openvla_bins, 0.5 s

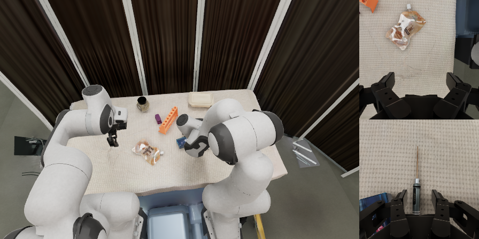R 143 158 1214, 40 48 78, 11 82 -56, 42. L -302 86 971, 1 58 81, 7 81 -58, 85. Camera 1158, -1 -57 -82

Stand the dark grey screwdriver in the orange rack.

128 129 129 128 128 128 125 128 128 128 128 128 128 255
